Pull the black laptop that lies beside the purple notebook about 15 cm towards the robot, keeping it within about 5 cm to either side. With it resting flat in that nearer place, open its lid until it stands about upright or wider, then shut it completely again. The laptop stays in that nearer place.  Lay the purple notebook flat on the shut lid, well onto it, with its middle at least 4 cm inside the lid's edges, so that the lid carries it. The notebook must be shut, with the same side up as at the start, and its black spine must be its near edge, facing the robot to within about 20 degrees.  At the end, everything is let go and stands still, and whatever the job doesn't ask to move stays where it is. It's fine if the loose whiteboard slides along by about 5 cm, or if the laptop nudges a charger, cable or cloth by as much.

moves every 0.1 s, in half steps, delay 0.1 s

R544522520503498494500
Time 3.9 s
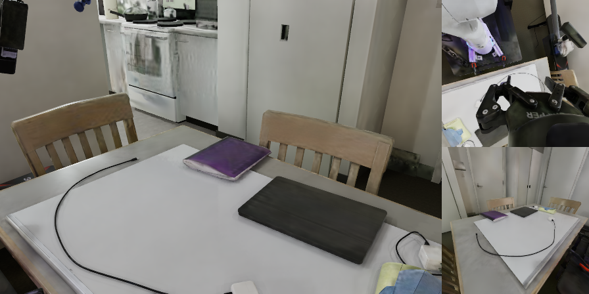C525 R419527382464593505450476583088e376468281

R590544540505494489500
R628564554506492485500
R650576561504490484500
R659582564504488484500
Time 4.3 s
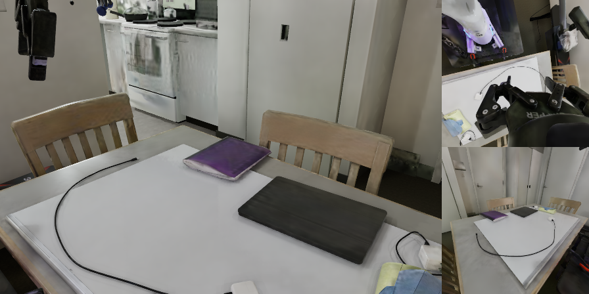C525 R427531386470595508448476582088e377466283

R661580567504488482500
R661572569504488482495
R660568571504488482495
R662566573504488480494
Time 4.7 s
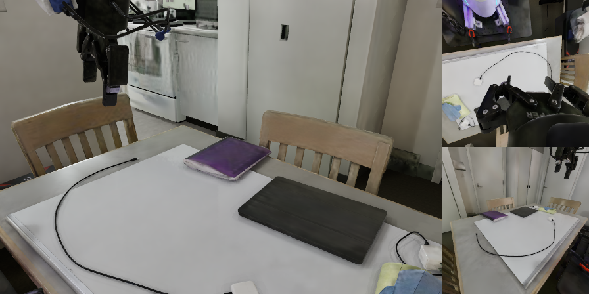C525 R451545396480597511441479578086e389459298

R664566573504486480500
R664568573504486480500
R664570573504486480500
R666572573504488480500
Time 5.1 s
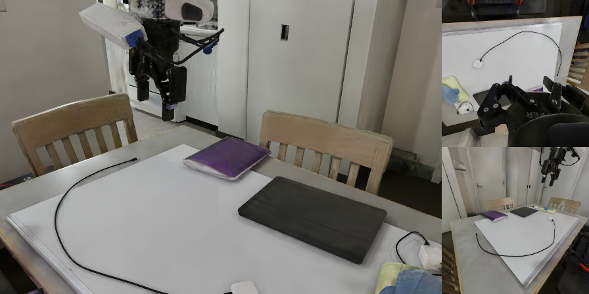C525 R473555406489598515435482574082e402456312

R668572574506488481500
R668572574506488481495
R668574574506488481495
R668574576504488480495
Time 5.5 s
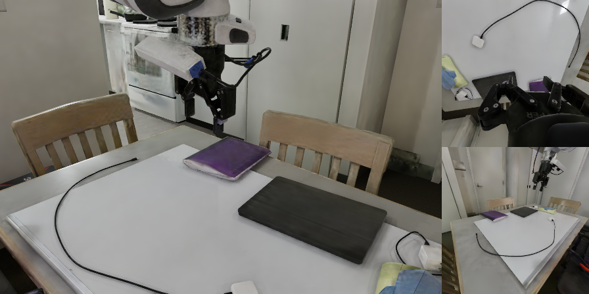C525 R495566415499598519430486570079e415458326

R670574578506488481500
R669574580506486481500
R671576582508486481500
R671576582508488481500
